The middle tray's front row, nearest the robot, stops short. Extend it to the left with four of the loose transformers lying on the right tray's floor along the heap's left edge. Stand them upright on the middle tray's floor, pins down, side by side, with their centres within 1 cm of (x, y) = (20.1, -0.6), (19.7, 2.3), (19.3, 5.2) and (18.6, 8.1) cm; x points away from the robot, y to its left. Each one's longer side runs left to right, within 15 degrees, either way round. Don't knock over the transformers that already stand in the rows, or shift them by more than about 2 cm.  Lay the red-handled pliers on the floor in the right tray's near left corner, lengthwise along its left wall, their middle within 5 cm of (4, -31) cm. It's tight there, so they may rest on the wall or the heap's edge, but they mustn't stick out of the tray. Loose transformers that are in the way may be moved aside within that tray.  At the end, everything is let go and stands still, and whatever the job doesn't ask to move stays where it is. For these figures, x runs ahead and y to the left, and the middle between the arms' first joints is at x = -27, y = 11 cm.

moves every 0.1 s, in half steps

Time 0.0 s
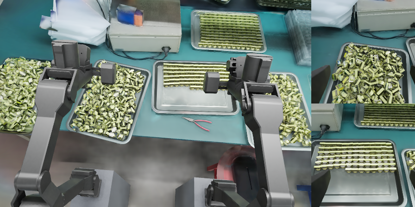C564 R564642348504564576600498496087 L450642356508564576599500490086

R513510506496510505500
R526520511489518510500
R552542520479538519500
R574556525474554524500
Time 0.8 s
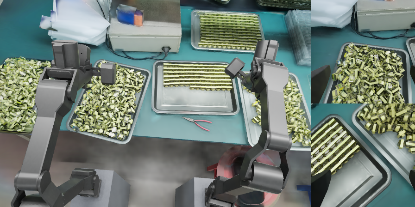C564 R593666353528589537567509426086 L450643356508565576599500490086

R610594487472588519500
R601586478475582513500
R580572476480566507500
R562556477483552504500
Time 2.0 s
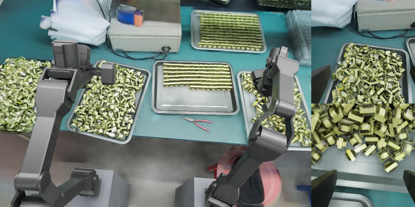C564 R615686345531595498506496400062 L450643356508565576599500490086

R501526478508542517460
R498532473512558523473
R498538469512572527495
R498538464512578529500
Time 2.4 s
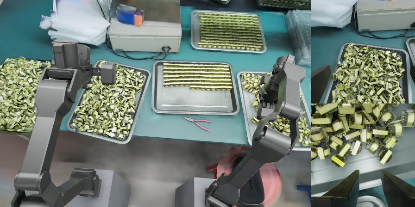C564 R615693339515599495465500406024 L450643356508565576599500490086

R495536465508576527500
R494532469506572527500
R494522478503554519500
R496514485501538513500
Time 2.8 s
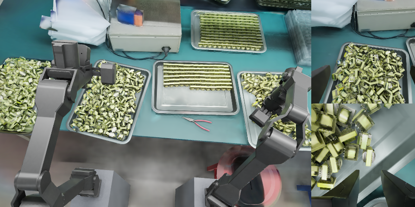C564 R613698333498600495427495431023 L450643356508565576599500490086

R496506494500516504500
R500504496
hold
hold
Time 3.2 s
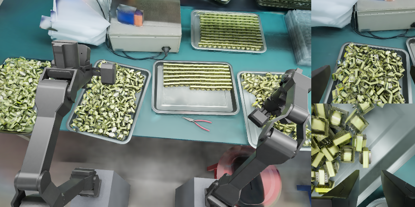C564 R613699333496600494424493435023 L450643356508565576599500490086

hold
R502506501
R503512499
R504526500
R505534498
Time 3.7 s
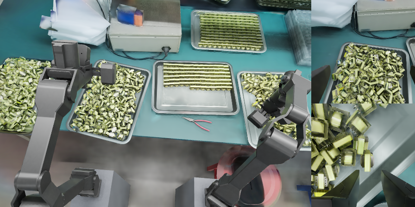C564 R614702333496600495425494435023 L450643356508565576599500490086

R505536498
R502534496
R501526498
R499518497
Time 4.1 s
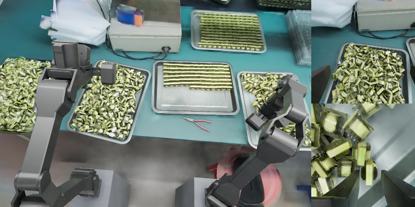C564 R614708332496600495425494435023 L450643356508565576599500490086

R498508499501500503485
R500504500499500502485
R500502500500500500495
hold
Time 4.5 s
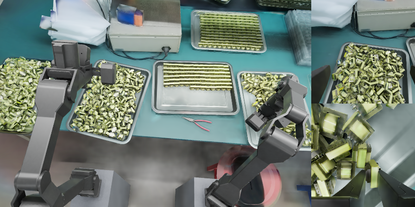C564 R614708332496600495425494435011 L450643356508565576599500490086

hold
hold
hold
R498500499500500500515
R498500499500500500515
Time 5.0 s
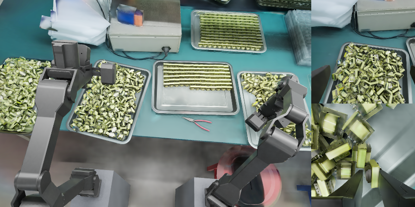C564 R614708332496600495425494435023 L450643356508565576599500490086

R499500497499500502509
hold
hold
hold
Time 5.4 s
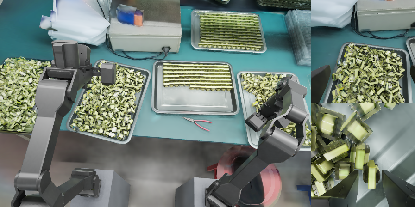C564 R614708332496600494425493435025 L450643356508565576599500490086

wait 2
R499502502
R498506499500498500500
R498506499
R497506497
R498504499500498500483
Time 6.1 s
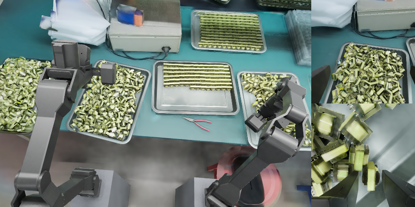C564 R614709331496600494425493434021 L450643356508565576599500490086

R499504497500498500483
R500500500501500498493
R501500498500500500495
R500502500500500500495
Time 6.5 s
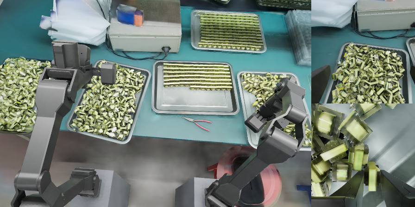C564 R613709331496600495426494433015 L450643356508565576599500490086

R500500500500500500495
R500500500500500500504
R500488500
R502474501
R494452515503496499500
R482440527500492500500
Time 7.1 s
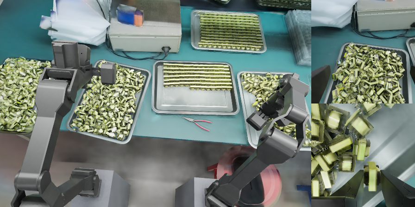C564 R613703333497600495427494432014 L450643356508565576599500490086

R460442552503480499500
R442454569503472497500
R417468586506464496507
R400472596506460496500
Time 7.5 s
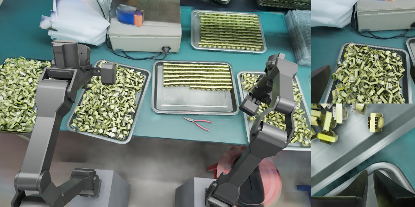C564 R600695348499600498442497418007 L450643356508565576599500490086

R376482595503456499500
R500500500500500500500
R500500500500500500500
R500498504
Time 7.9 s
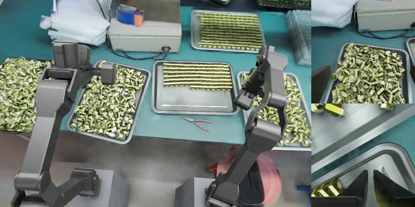C564 R594694354500600498450498413006 L450643356508565576599500490086

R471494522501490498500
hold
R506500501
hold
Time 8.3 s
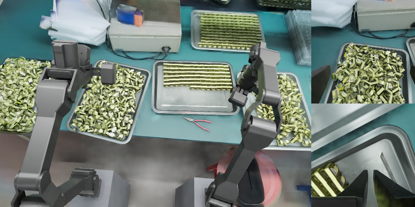C564 R591694355499600498452498412006 L450643356508565576599500490086

hold
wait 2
R511492485502492494500
R523484473503486488500
R538482447502474479523
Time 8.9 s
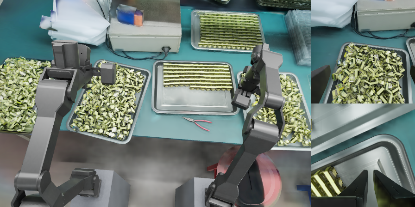C564 R594692351504600499458501409012 L450643356508565576599500490086

R547486427498466475523
R546512418488464477511
R539534419482468481500
R523542442482478490500
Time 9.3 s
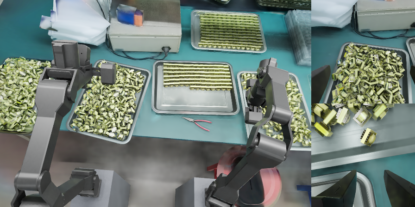C564 R603694336517598494481498402030 L450643356508565576599500490086

R510538467486488498500
R503520488494496499500
R500508496
hold
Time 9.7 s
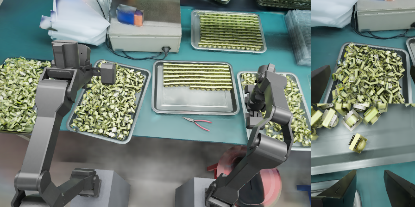C564 R604698334518598491484494402030 L450643356508565576599500490086

hold
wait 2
R504502502497488503500
R506504502496476505500
R513506506496450509500
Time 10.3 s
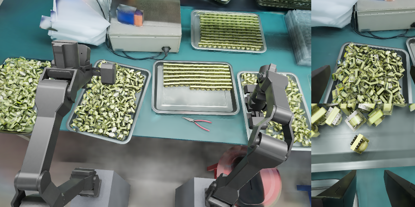C564 R605698334517598492496492400030 L450643356508565576599500490086

R517506505494432513500
R521508507494418513500
R522508509497414512500
R522510509500418511500
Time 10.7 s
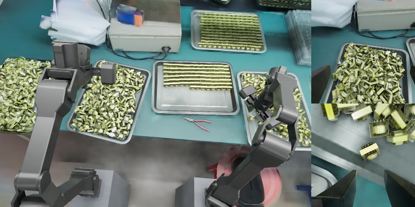C564 R609700336510599497550493414030 L450643356508565576599500490086

R523506508503422508500
R517504505504442506500
R511504505503458503500
R505502504502480501500
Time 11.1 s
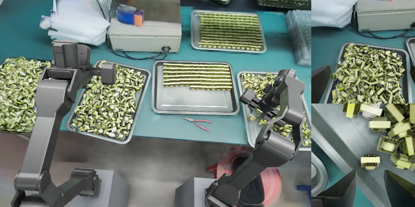C564 R612701337505600502578498438030 L450643356508565576599500490086

R501500503500494500500
hold
hold
hold
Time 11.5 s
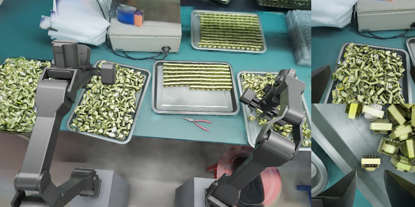C564 R612701338505600503579498438030 L450643356508565576599500490086

hold
R502508501497500501500
R504516500495500502500
R506528501492500503500
R506534502490500502500
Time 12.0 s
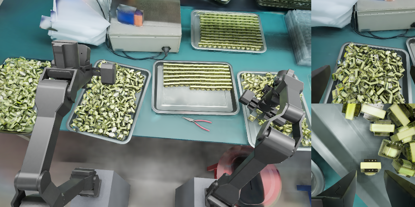C564 R612705338503600499579497438030 L450643356508565576599500490086

R504528502493500501500
R502522501
R500512500
R500510500
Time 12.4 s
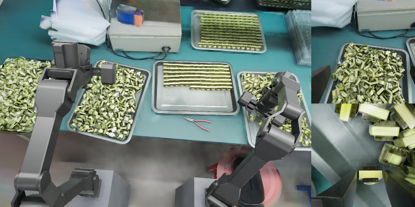C564 R613709338502600497579496439030 L450643356508565576599500490086

R500506500500500500485
R500504500500500500485
R498502499500500500492
R498500499500500500494
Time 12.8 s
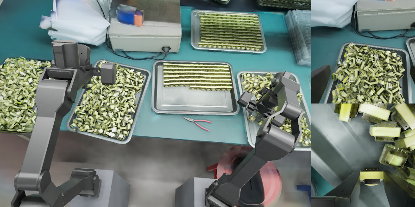C564 R613709338503600497579496439022 L450643356508565576599500490086

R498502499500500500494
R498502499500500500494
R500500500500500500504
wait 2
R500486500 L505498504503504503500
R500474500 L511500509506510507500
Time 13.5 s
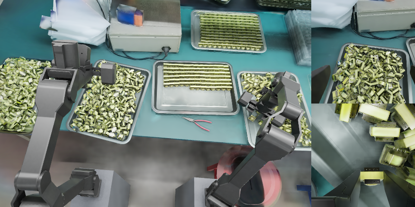C564 R613708338503600497579496439022 L451642356508564577599501488086

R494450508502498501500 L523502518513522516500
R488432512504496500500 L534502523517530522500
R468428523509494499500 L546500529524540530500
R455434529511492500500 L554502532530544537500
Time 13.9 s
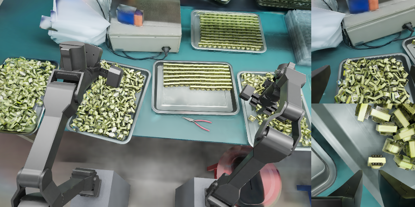C564 R609696341503600500581498441016 L458642361516555582592520468086

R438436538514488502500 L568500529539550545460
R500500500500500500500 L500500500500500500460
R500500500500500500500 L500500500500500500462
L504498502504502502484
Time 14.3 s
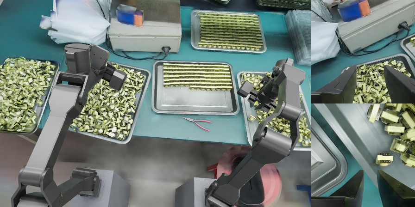C564 R606693343502600502582499442015 L462643363520551584586531460032

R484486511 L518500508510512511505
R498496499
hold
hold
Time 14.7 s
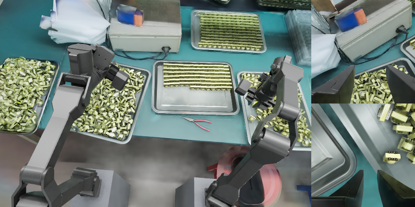C564 R605692344502600503582501443015 L463643364522549585584534458033

hold
R509508495500502500516
R516518489499504497516
R525532478497506497507
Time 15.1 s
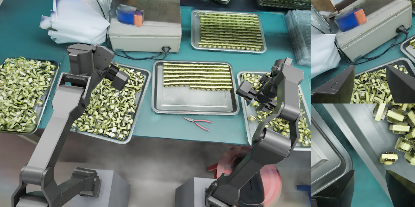C564 R606695342503600503581500441032 L463643364522549585584534458033

R532542470497508497500
R527536472496508498500
R522528479498506499500
R509514489
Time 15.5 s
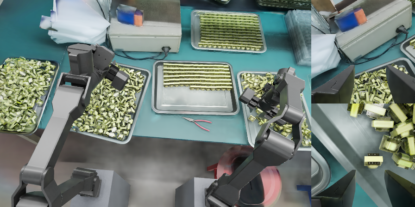C564 R611701337504600501578498438031 L463643364522549585584534458033

R502506496
hold
hold
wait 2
R503508499
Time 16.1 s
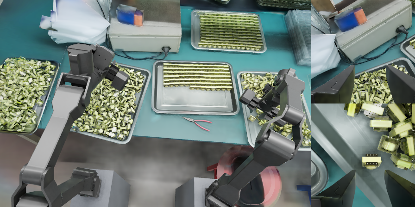C564 R611701337504600501578498438031 L463643364522549585584534458033

R506516501498500499500
R509528499496500500500
R509536499495500502500
R504528502
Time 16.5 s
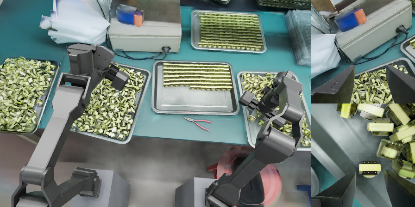C564 R613707337503600499578497438031 L463643364522549585584534458033

R500522500
R500514500
R502510501
R501506498500500500484
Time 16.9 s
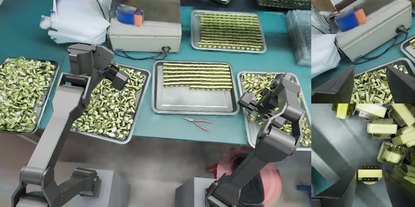C564 R613709337503600499578497438027 L463643364522549585584534458033

R500504500500500500484
R500502500500500500493
R500502500500500500494
R498502499500500500494
R498502499500500500494
R500502500500500500504
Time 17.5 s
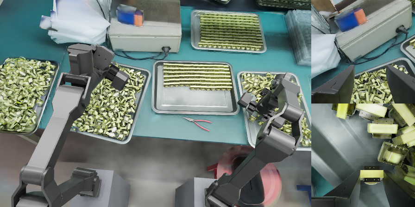C564 R613709337503600499578497438022 L463643364522549585584534458033

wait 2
R500496500
R500492500
R500490500
R500490500
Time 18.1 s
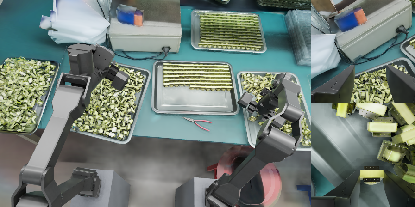C564 R613709337503600499578497438022 L463643364522549585584534458033

R502490501
R502488501
R501486503
R500488500
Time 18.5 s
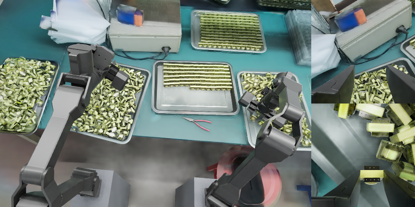C564 R613707337503600499578497438022 L463643364522549585584534458033

R502492501
hold
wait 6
R499486502 L506500502503504503500
R501472503 L510500502506508507500
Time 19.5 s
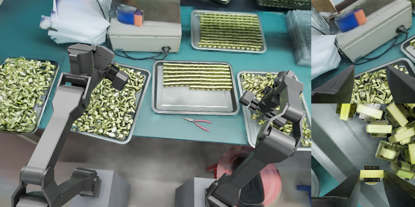C564 R613705338503600499578497438022 L463643364523548585583536458033

R492450508502498501500 L523498508514516517500
R484434513502496501500 L535498511521524522500
R464428524506492501500 L548498510530532531500
R447432532513488501500 L557496509536536537500
